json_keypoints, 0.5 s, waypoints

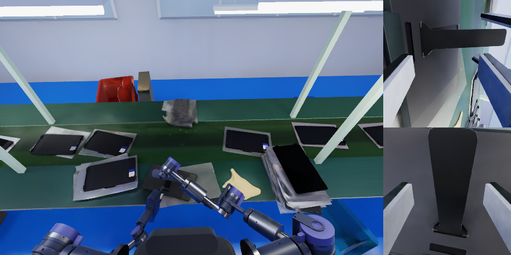R 528 111 97, 48 1 -88, -19 -97 -12, 55. L 424 146 87, 85 -29 -45, 43 -13 89, 49. Camera -123 -18 1255, 68 -2 -73, -4 -100 0
{"right": {"points": [469.9, 110.1, 202.0, 534.8, 147.6, 101.1, 520.3, 74.9, 92.4]}, "left": {"points": [322.4, 180.8, 141.3, 438.6, 141.8, 117.8, 409.1, 150.9, 56.6]}}

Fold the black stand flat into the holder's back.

{"right": {"points": [478.3, 110.1, 190.9, 543.5, 147.7, 90.3, 529.0, 75.0, 81.4]}, "left": {"points": [317.5, 181.4, 120.6, 434.9, 141.1, 106.6, 410.2, 150.3, 43.0]}}
